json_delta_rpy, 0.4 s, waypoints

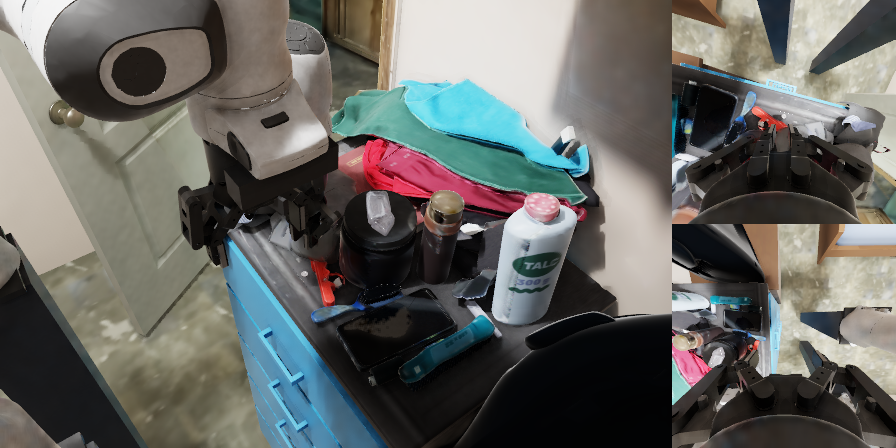R 326 -226 306, -1 -1 -100, -100 0 1, 85. L 457 -91 109, 0 0 -100, -25 97 0, 21. Camera 172 -588 744, 39 56 -73, 82 -57 0

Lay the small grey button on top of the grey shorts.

{"left": {"position": {"x": -6.3, "y": 3.7, "z": -94.4}, "rotation": {"roll": -0.1, "pitch": 0.0, "yaw": -14.6}}}
